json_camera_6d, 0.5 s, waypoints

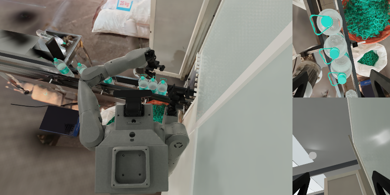R 214 -64 921, 17 -70 -69, 99 11 13, 89. L 60 -208 1246, 19 49 85, -47 80 -36, 88. Camera 1488, 1 -47 -89
{"right": {"position": [0.214, -0.064, 0.921], "rotation": [0.014, 0.703, -0.711, 0.985, 0.112, 0.130], "gripper": 0.089}, "left": {"position": [0.060, -0.208, 1.246], "rotation": [0.862, 0.332, -0.383, -0.471, 0.805, -0.361], "gripper": 0.088}}

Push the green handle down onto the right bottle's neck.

{"right": {"position": [0.213, -0.064, 0.923], "rotation": [0.014, 0.700, -0.714, 0.986, 0.110, 0.127], "gripper": 0.089}, "left": {"position": [0.048, -0.215, 1.235], "rotation": [0.856, 0.337, -0.391, -0.478, 0.804, -0.354], "gripper": 0.090}}
